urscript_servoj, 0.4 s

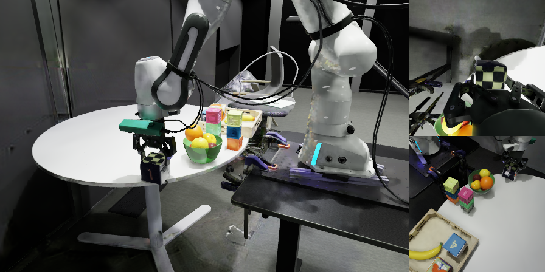R joints 29 30 -4 -127 6 157 102, 497 219 59, 0 0 -100, 99 15 0, 88. Camera -56 918 511, 43 -82 -37, -89 -46 0
servoj([0.4992, 0.5321, -0.0673, -2.2133, 0.1059, 2.7445, 1.7859])
rq_move(2)

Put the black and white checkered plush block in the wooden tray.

servoj([0.4981, 0.5525, -0.0668, -2.1915, 0.1140, 2.7369, 1.7693])
rq_move(0)
